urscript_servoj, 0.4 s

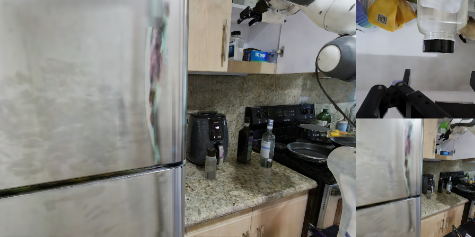R joints 74 5 -92 -61 29 130 -23, 656 -74 852, 94 6 -33, -7 100 -2, 81. Camera -182 647 525, 91 -36 -20, -37 -93 1
servoj([1.2880, 0.0929, -1.6005, -1.0686, 0.5129, 2.2636, -0.4084])
rq_move(20)

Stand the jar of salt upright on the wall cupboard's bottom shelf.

servoj([1.8260, 0.1324, -2.2356, -1.0580, 0.6277, 2.1262, -0.4521])
rq_move(21)
